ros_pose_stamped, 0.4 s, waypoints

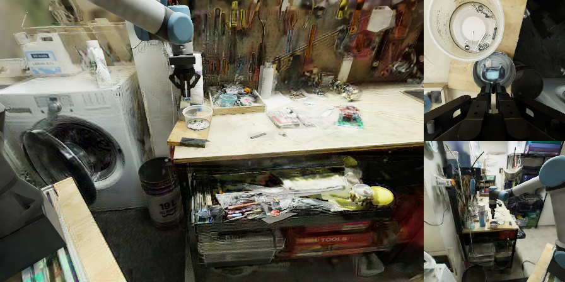R 627 103 125, 0 0 -100, -80 60 0, 6. Camera 163 -582 414, 55 63 -54, 75 -67 -2
pose: {position: {x: 0.6267, y: 0.1029, z: 0.1253}, orientation: {x: -0.449, y: 0.893, z: -0.001, w: 0.001}}
gripper: {position: 0.0064}

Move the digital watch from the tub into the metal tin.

pose: {position: {x: 0.6267, y: 0.1029, z: 0.0473}, orientation: {x: -0.450, y: 0.893, z: -0.001, w: 0.000}}
gripper: {position: 0.0000}
